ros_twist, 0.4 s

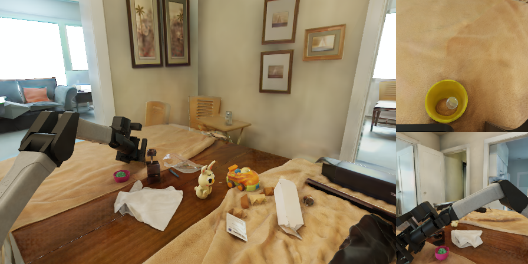R 526 412 19, 67 48 -57, 60 -80 2, 73. Camera 126 -466 437, 63 72 -29, 76 -65 0

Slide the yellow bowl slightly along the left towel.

twist: {linear: {x: -0.019, y: -0.042, z: -0.027}, angular: {x: -0.21, y: 0.17, z: -0.08}}
gripper: {position: 0.074}
